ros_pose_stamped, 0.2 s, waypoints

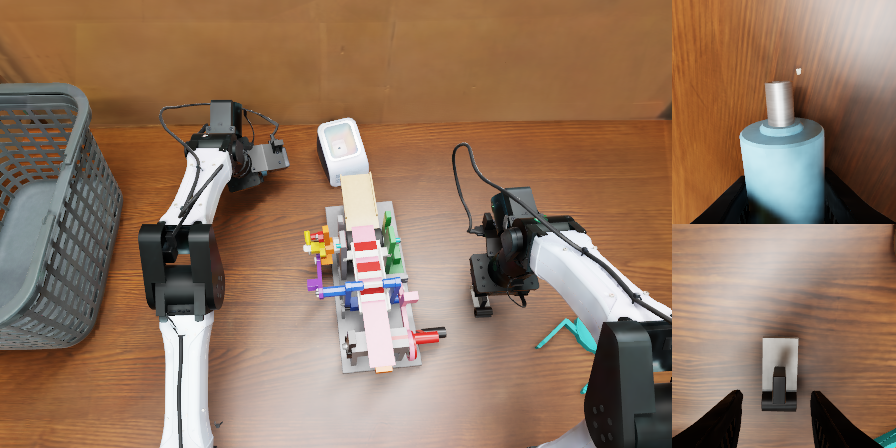R 325 -236 67, 11 1 -99, 2 -100 0, 41. L 619 227 24, 46 -5 -89, -86 -26 -43, 38. Camera 20 36 866, 48 0 -88, -2 -100 -1
right_pose: {position: {x: 0.3252, y: -0.2362, z: 0.0666}, orientation: {x: -0.998, y: -0.009, z: -0.057, w: 0.002}}
right_gripper: {position: 0.0407}
left_pose: {position: {x: 0.6186, y: 0.2267, z: 0.0244}, orientation: {x: -0.767, y: 0.596, z: -0.201, w: 0.126}}
left_gripper: {position: 0.0377}

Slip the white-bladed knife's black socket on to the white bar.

right_pose: {position: {x: 0.3132, y: -0.2360, z: 0.0366}, orientation: {x: -0.999, y: -0.005, z: -0.037, w: 0.002}}
right_gripper: {position: 0.0402}
left_pose: {position: {x: 0.6187, y: 0.2267, z: 0.0244}, orientation: {x: -0.769, y: 0.593, z: -0.203, w: 0.125}}
left_gripper: {position: 0.0327}
